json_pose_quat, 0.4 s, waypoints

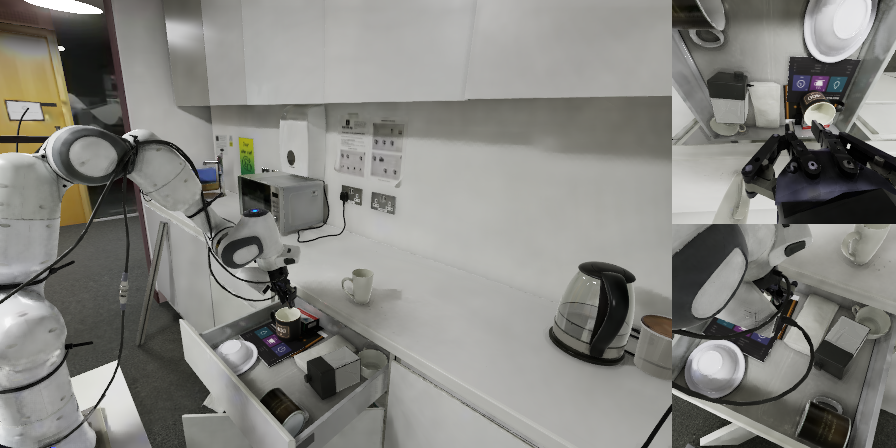R 607 16 6, 29 2 -96, -5 100 1, 37. Camera 83 -775 578, 65 70 -30, 74 -67 2
{"arm": {"position": [0.607, 0.016, 0.006], "rotation": [0.146, -0.026, 0.989, 0.008], "gripper": 0.037}}

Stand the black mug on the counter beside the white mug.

{"arm": {"position": [0.640, 0.041, -0.032], "rotation": [0.158, -0.019, 0.987, 0.001], "gripper": 0.036}}
